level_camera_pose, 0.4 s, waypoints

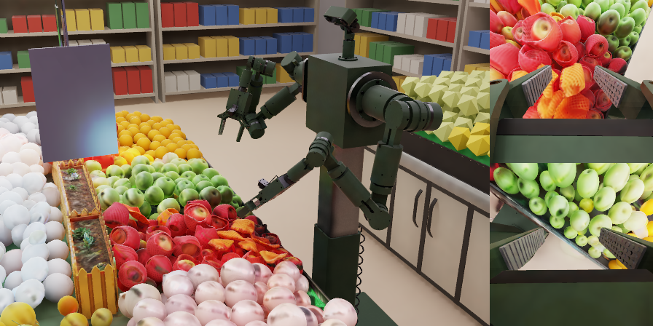R -70 718 2282, -27 95 -13, -83 -16 54, 85. L 10 769 1649, -58 69 43, 60 0 80, 69. Camera 984, 0 34 94, 100 0 0
R482679821473595487417484554085 L503692662442569543560500580069

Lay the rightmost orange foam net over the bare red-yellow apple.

L499705665444570545562499578069
